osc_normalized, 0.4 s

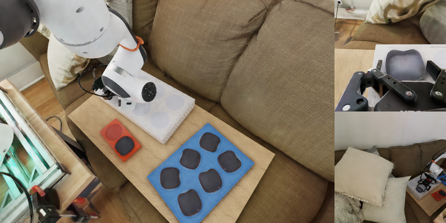R 412 95 260, -10 86 -49, 99 11 -2, 87. Camera 278 -518 880, 30 42 -86, 70 -71 -11

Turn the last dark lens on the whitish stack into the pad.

[0.001, 0.000, 0.003, -0.004, -0.003, 0.002, -0.99]
